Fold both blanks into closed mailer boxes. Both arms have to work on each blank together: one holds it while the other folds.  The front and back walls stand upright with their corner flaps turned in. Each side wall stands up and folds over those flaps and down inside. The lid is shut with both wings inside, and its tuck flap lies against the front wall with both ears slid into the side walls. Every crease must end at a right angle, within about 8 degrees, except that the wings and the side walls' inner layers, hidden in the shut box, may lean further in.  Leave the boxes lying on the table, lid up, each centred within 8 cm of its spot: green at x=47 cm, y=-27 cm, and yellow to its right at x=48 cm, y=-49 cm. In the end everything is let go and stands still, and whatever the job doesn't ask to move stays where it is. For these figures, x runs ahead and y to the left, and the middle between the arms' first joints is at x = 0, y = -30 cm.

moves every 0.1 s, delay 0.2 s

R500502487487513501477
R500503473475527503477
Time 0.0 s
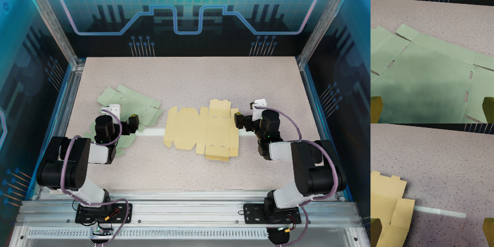C561 R568719387488542590599497515093 L435723387513540591599489491093

R495490469471534504489
R497478470472539504500
R500480468471541505500
R501485463470541505500
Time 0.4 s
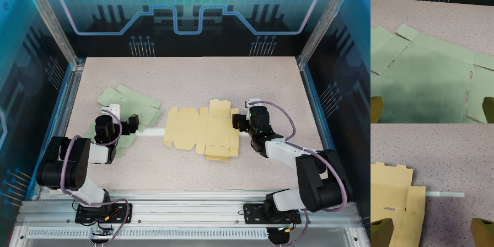C561 R561715382502560580600502496071 L435723387513540591599489491093

R496497456474538511484
R491510450478535517484
R489518443481533521492
R485514446484532524500
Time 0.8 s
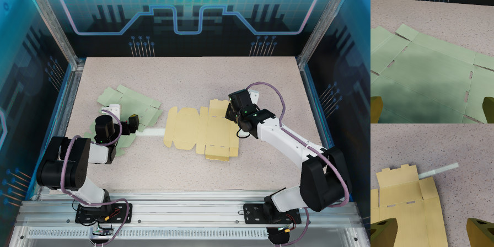C561 R554708375514577562593512465056 L435723387513540591599489491093

R479507451487531527500
R475502452489530529500
R473500452490530530500
R473502451489530530500
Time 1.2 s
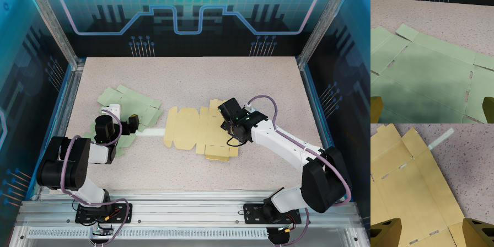C561 R549713362511587548578523442055 L435723387513540591599489491093

R476508448487527528500
R478511448486525525500
R487508462489518517500
R495505477492513510500
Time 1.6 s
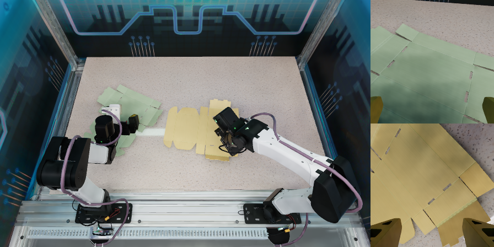C561 R538713348492591541550539423055 L435723387513540591599489491093

R502503488494509504500
R504502491495505501500
R505502492496503500500
R505502492497502499500
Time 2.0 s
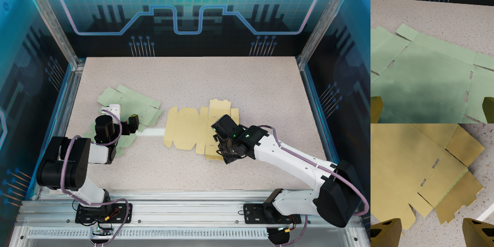C561 R535714344488592538539540417055 L435723387513540591599489491093

R505501493497501499500
R504501494
R503501496
R502501498
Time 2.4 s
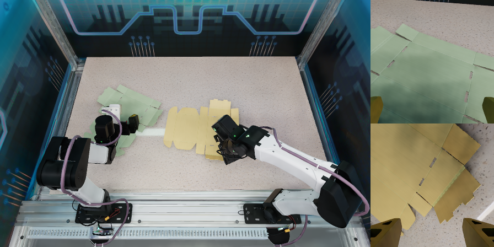C561 R536714343488592537537538415055 L435723387513540591599489491093

hold
hold
hold
hold
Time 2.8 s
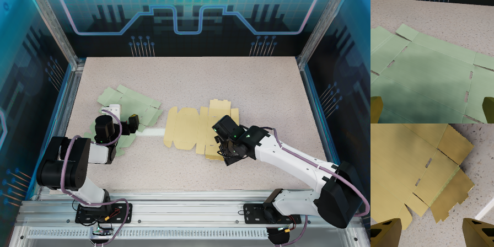C561 R536714343489593536537537415055 L435723387513540591599489491093

R490509497502501506500
R481519493504502512500
R475527489505501516500
R469525491506502518500
R473518502507502516500
R478514510507503512500
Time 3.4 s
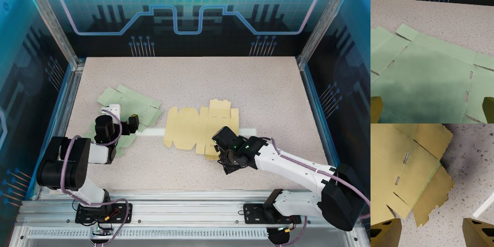C561 R536723336485593534536537414055 L435723387513540591599489491093

R483513515506503509500
R487516515504503506500
R490512512503502504500
R491505510503502504500
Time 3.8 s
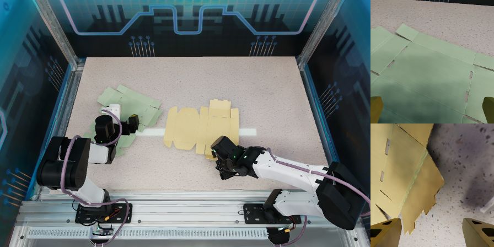C561 R533732335479591537532542415055 L435723387513540591599489491093

R493499517503504504500
R495499523503506504500
R498500528502508503500
R496497531503508503500
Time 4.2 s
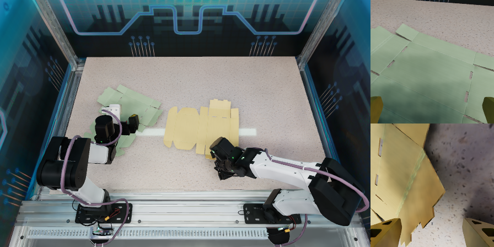C561 R532733337479590537530542415055 L435723387513540591599489491093

R496496533502507502500
R496494533502505501500
R496494526503503502500
R494494518503501502500
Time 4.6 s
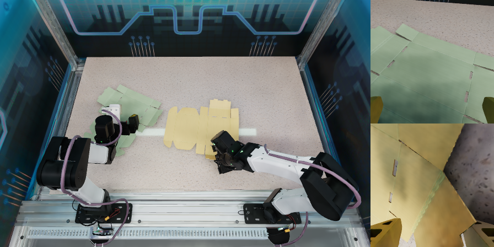C561 R534734344482590539522542412055 L435723387513540591599489491093

R493496511503499502485
R493497508503498502485
R493499505503498502479
R494500502504498502486
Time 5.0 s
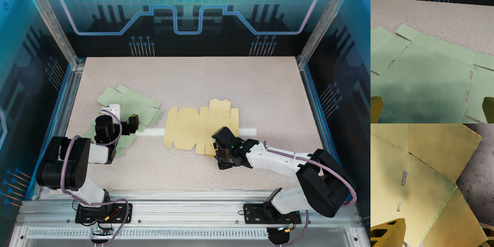C561 R534734346482590539520542411041 L435723387513540591599489491093

R496502499504499502480
R497502498503499502486
R495499499504499502480
R494498501505500503486
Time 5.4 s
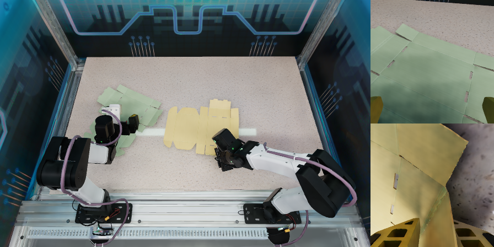C561 R535736343483591538521541411014 L435723387513540591599489491093

R495499500504499502500
hold
R498499504
R498499504
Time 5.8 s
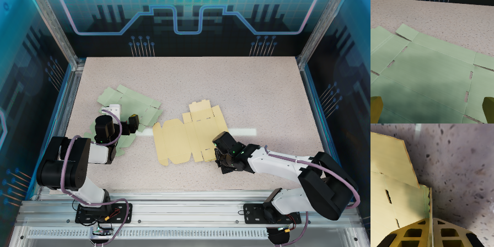C561 R535736343480590539521543412000 L435723387513540591599489491093

R498499504
R498498504
R498498504
R499499504
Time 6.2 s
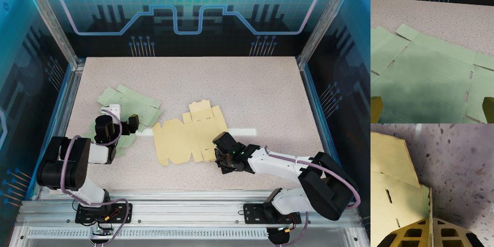C561 R534736343480590540521543412000 L435723387513540591599489491093

R499499504
R499499503
hold
hold
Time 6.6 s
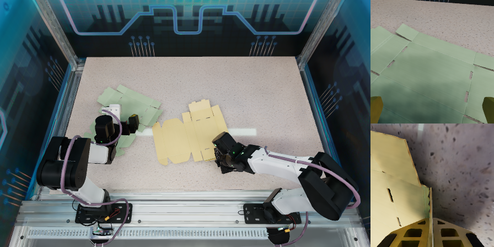C561 R534735343480589541521545413000 L435723387513540591599489491093

hold
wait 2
R500495499499499499500 L501499493487497503467
R501489497498498499500 L503497485474495506467
R504488498496493498500 L506480487471493508483
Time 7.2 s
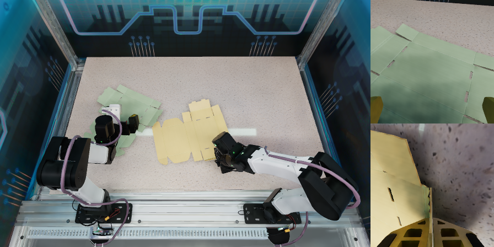C561 R534735343480589541521545413000 L435725386512544589599489492077

R506486500494488498500 L506469489471493508500
R508488502493482498500 L505476484468492508500
R510490502492477499500 L503483479466491508500
R511493500491473498500 L510493474470494501485
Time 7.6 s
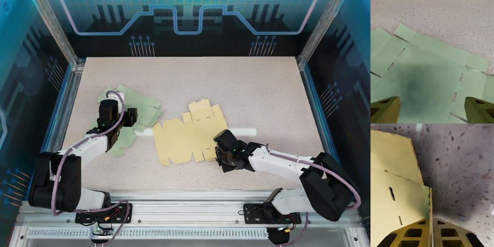C561 R536734344481590538525542413000 L439713388508558581600493496060

R511494500491470498500 L516503473473496494485
R510496500490467497500 L519517470473497490492
R511497501490466497500 L525517471474499487500
R511497503490465497500 L530509474477500485500
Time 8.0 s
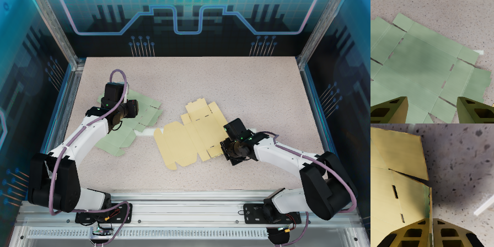C561 R541732348478593530541536416000 L443706385504575567600493501045

R511496504490464497500 L533502477480501483500
R510496506490463497500 L534501478480501483500
R510496506490463497500 L534502477480501482500
R509496507491464497500 L534502477479501482500
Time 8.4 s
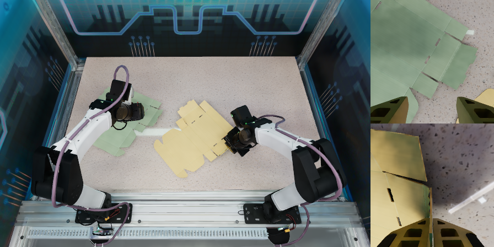C561 R546732354478596518564528428000 L451709380514585551598481505045

R509495507491464497500 L535501476479501482500
R507495507491465497500 L535499477480501483500
R507495508491466496500 L535499477480502483500
R506496508491467495500 L525498483485501488500
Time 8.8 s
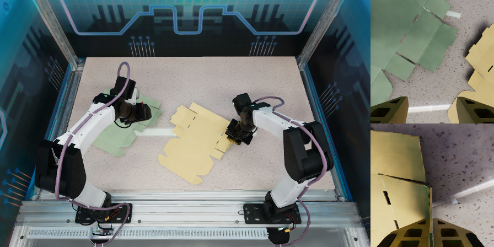C561 R549732361481598506585520450000 L459710375528589537594467509045

R506496508491469494500 L515498488490501492500
R506497508492471493500 L509497491493501495500
R505497507492472492500 L507497493495501497500
R503497505492474492500 L506497494495501497500
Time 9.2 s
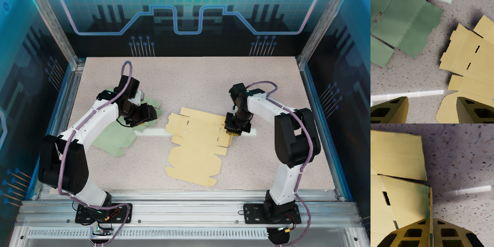C561 R549732370486599498597513479000 L465711372537589527590459512045

R502497503493475491500 L505497494496501498500
R499497501493478492500 L505497494496501498500
R499497500494480492500 L504498495497501498500
R500505497494486494500 L504499496497501499500
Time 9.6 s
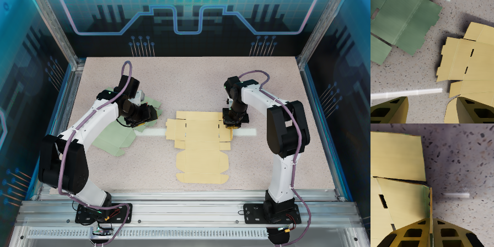C561 R549732376494600496600506498000 L465711372538589526590458513045

R502513492494491497500 L502500497
R503512489493495498500
R503508489493496499500
R503506489494497499500
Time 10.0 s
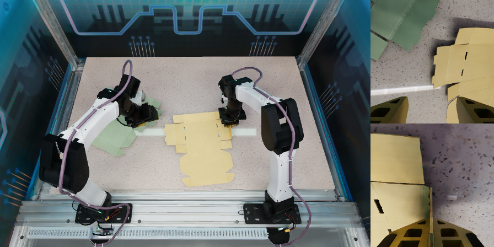C561 R548734378500600495600500509000 L467710371539589523590457513045

R502505489494497499500
R502504489494497500500
R502504489494497500500
R502504489494497500500
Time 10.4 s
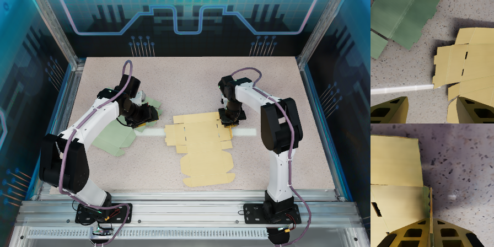C561 R548734378500600495600500510000 L467710370539589523590457513045

R502503489495498500500
R501502490495499500500
R501501492496500500500
R501500495
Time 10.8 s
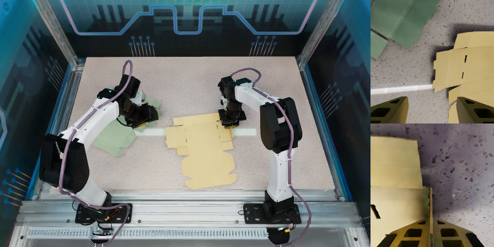C561 R548735377501600493599500512000 L467710370539589523590457513045

R500500497
hold
hold
hold
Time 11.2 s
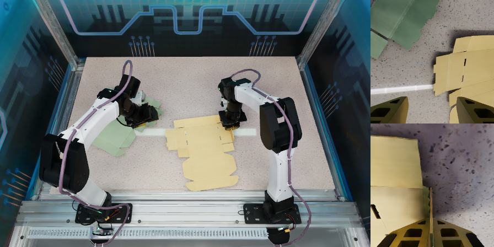C561 R549735375502599490599499512000 L467710370539589523590457513045

R499497502504501501500
R498494504508501502500
R498488506515501503500
R496482510521501504500
R495479512527501505500
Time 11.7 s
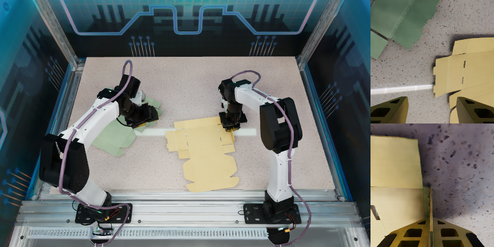C561 R550736374502599490599499512000 L467710370539589523590457513045

R493476517531501506500
R493474520534501506500
R494473522535502505500
R495473523535503505500
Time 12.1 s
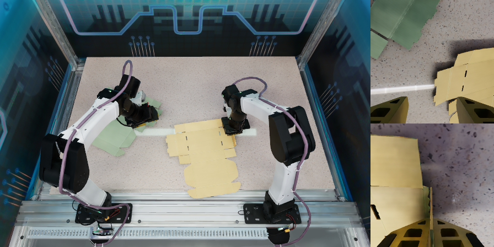C561 R550734368497600506599502514000 L467710370539589523590457513045

R495474522534503505500
R496475521533504505500
R496475520532504505500
R496477518530504505500
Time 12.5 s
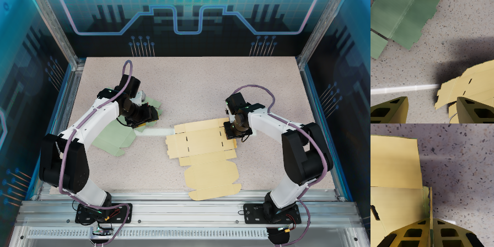C561 R550731366494596526599502515000 L467710370539589523590457513045

R497479516528504504500
R497483516521504503500
R497487516515504503500
R497489517509504502500
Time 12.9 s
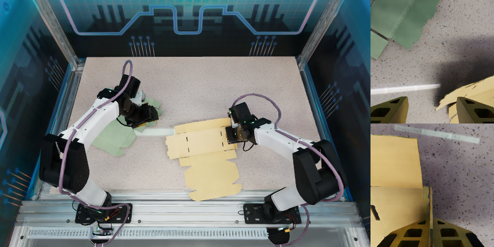C561 R550728364492589545599501516000 L467710370539589523590457513045

R497490516506503502500
R497492517500503501500 L500500501
R497494518495503500500 L501500501
R496495519491503499500 L506502504500500498500
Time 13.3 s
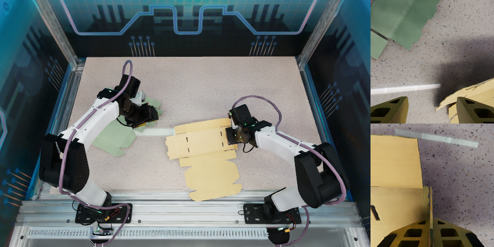C561 R550728364492589544599501516000 L467710370539589523590457513045

R497495519489503500500 L512505507500500497500
R497496520489503500500 L518508508499500496500
R497496520488503500500 L522510509499501495500
R497496518489502500500 L523511509498501495500
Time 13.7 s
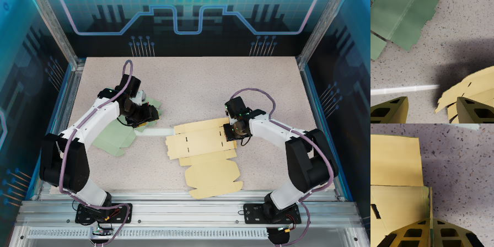C561 R550731367497596528599499515000 L468711371540589523589457514045

R497496517490502500500 L524509509498501494500
R497496515492502501500 L524508509498501494500
R497497514492501501500 L524509508498501493500
R498496514495501501500 L524509508498501493500
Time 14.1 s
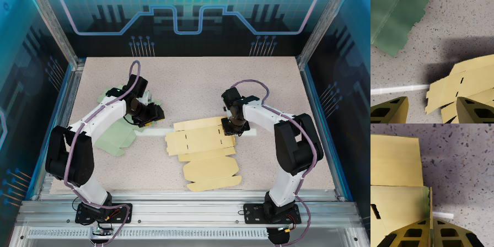C561 R549733370499599514599499514000 L473714374541588521588455514045

R498496514497501501500 L524510507498501494500
R498494514 L519507505498501495500
R497493514503501502500 L513504503499501496500
R498492514504501502500 L508502501499501497500
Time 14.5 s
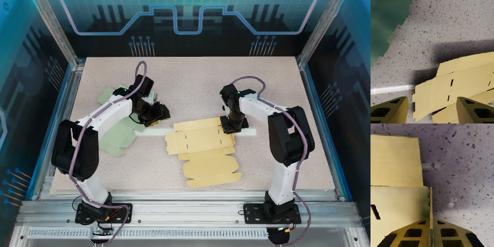C561 R549734371501600503599499513000 L479717376545587520587452515045

R498492514504501502500 L506502500499501497500
R497492514504501502500 L506502500499501497500
R497492515505501502500 L506502500499501497500
R498493513505501502500 L505503500
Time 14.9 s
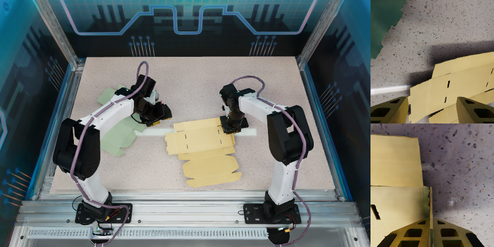C561 R549734371500600503599499513000 L480717376546587520586451515045

R499495509504501501500 L503503499
R499497507503500501500 L502502499
R498497507503500501500
R498497506
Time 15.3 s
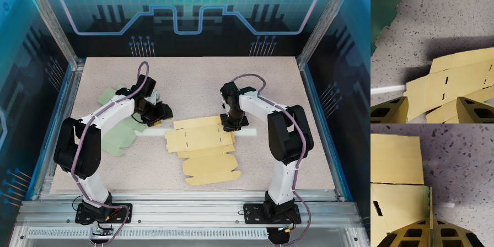C561 R549733373500600504599500512000 L481717376548586519585449514045

R498498505
R499499503
R499499502
hold
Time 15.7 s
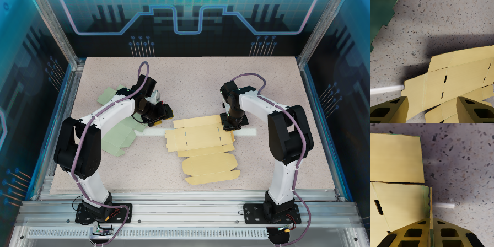C561 R549733373499600505599500513000 L481717376548586519585449514045

hold
hold
hold
hold
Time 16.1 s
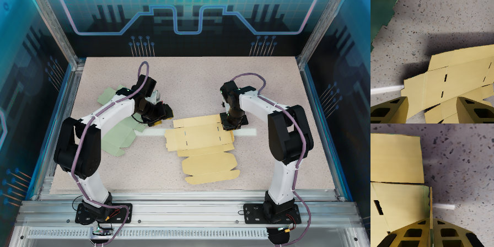C561 R549733374499600506599500513000 L481717376548586519585449514045

L512514515498501497500
L524526531497503493500
L526538529498502493500
L522539520501501495500
L513519508503501496500
L507508502502501497500
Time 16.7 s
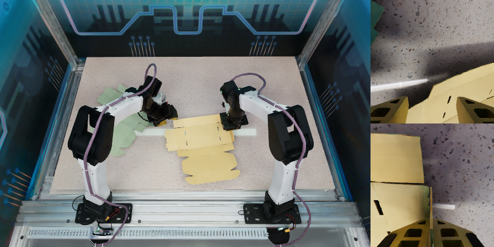C561 R549733374499600506599500513000 L487731383551585514584448516045

L502503500
L499503499
L510504500
L521504501
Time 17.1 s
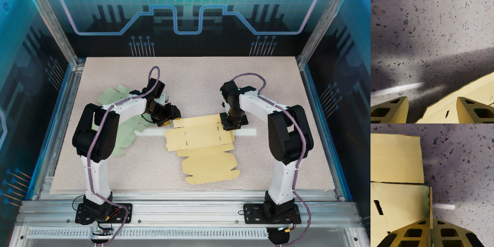C561 R549733374499600506599500513000 L489732384553584516583445514045

L520503501
L514498504
L504489506
L501484507
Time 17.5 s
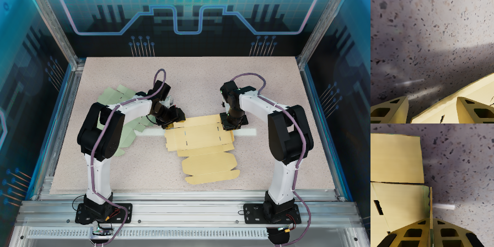C561 R549733374499600506599500513000 L495734382553584512583446514045

L501479506502498500500
L502475504
L504473501
L507472498
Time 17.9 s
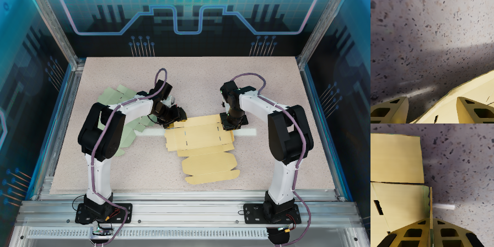C561 R549733374499600506599500513000 L495733383554584513582445515045

L510471498
L512471499502498501500
L512474502503498502500
L512478504503498502500
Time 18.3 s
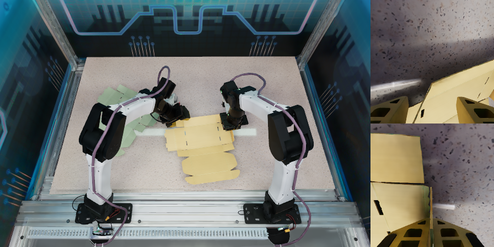C561 R549733374499600506599500513000 L500729382554583511582445515045

L505483503502498502500
L499489502501498503500
L486481498500497505500
L478469496499497506500
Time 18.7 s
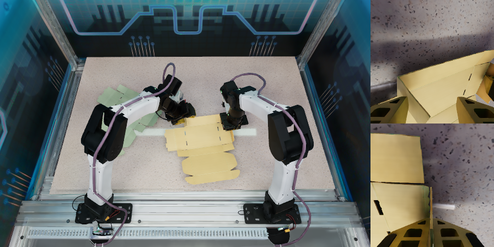C561 R549733374499600506599500513000 L504725382555582513581443513045

L478470497498498514500
L481473498499499521500
L483481499498500527500
L482499494494501532500
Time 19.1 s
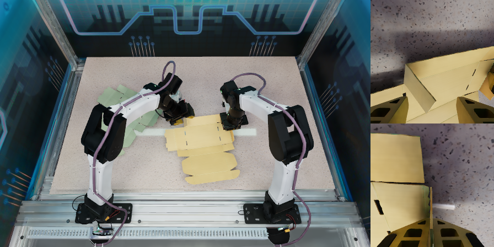C561 R549732374499600506599500513000 L502721381550586510584449517045

L481516489490502535500
L479519488489502536500
L478512490493501527500
L479504492496500517500
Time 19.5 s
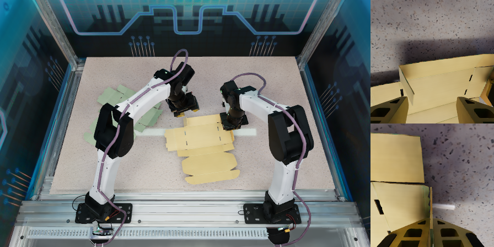C561 R549732374499600506599500513000 L505718384528596508594471516045

L477500491497500512500
L481498495499500509500
L484497497500500507500
L485497498500500507500
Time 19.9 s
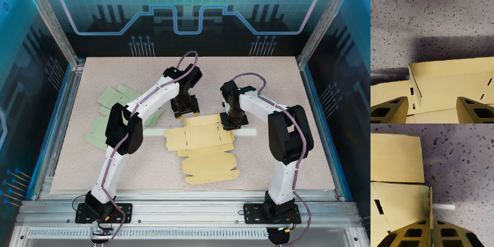C561 R549732374499600506599500513000 L504720382520598505597480515045

L485497498500500506500
L486497498500500506500
L488497498500500505500
L491496499500500504500
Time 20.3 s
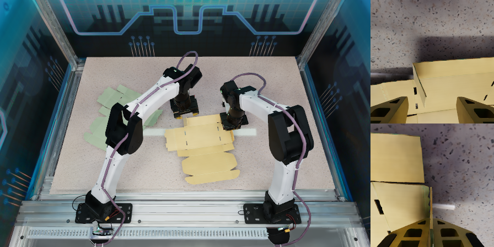C561 R549732374499600506599500513000 L502720382517598505597483516045

L495496500
L498495501
L501496501
L501497501
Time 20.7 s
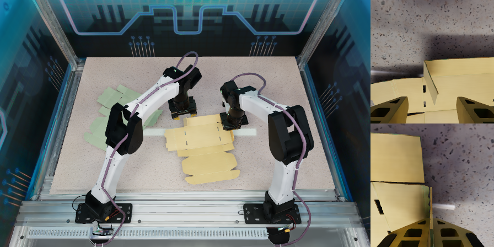C561 R549732374499600506599500513000 L500720381513599504598487516045

L501498501
L501498501
L501498501
L501498500
L501499500
hold
R501501500500500500505 L498507497495500503500
L494514495491500507500
L494523495488500510500
L492537493484500513500
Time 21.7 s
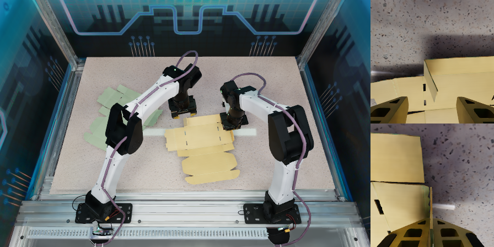C561 R549732374499600506599500513000 L500718382513599505598487515045

L491537491486500512500
L491527491490500509500
L491516491493500506500
L494510495496500504500
